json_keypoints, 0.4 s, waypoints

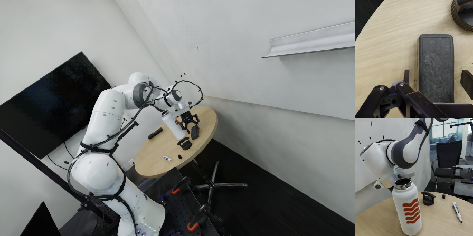R 448 441 28, -18 -31 -93, -86 50 0, 71. Camera 261 -606 593, 13 92 -36, 77 -32 -55
{"arm": {"points": [469.9, 478.8, 139.4, 487.4, 418.5, 27.6, 408.7, 464.1, 27.6]}}

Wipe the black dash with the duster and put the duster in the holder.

{"arm": {"points": [470.7, 480.3, 137.8, 472.3, 432.2, 25.0, 428.0, 458.3, 24.9]}}
